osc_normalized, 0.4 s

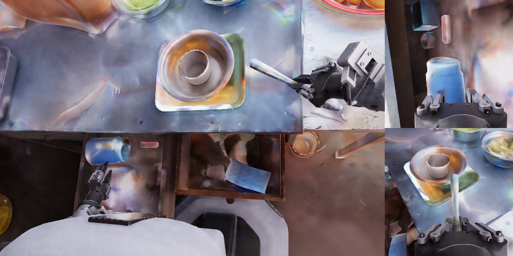R 419 -247 367, 35 57 -74, 85 -53 0, 13. L 223 356 114, 74 14 -66, -66 -1 -75, 40. Camera 152 -203 1059, 22 26 -94, 6 -97 -25

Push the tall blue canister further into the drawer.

[0.000, 0.000, 0.000, 0.000, 0.000, 0.000, 1.00, 0.205, 0.048, -0.072, 0.004, 0.050, 0.001, 1.00]
